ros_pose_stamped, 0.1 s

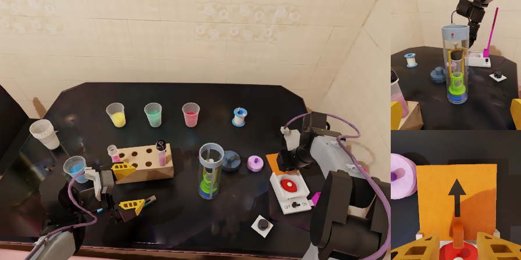R 399 -308 81, 33 7 -94, 23 -97 1, 28. L 235 146 191, 43 -90 -2, -90 -43 -1, 93. Camera -61 -31 788, 64 4 -77, 7 -100 0
right_pose: {position: {x: 0.3993, y: -0.3081, z: 0.0815}, orientation: {x: -0.979, y: -0.114, z: -0.169, w: 0.015}}
right_gripper: {position: 0.0284}
left_pose: {position: {x: 0.2350, y: 0.1461, z: 0.1910}, orientation: {x: 0.603, y: -0.385, z: 0.592, w: 0.371}}
left_gripper: {position: 0.0926}

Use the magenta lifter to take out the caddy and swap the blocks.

right_pose: {position: {x: 0.3872, y: -0.3104, z: 0.0989}, orientation: {x: -0.979, y: -0.116, z: -0.170, w: 0.014}}
left_pose: {position: {x: 0.2348, y: 0.1461, z: 0.1909}, orientation: {x: 0.603, y: -0.385, z: 0.592, w: 0.371}}
left_gripper: {position: 0.0930}
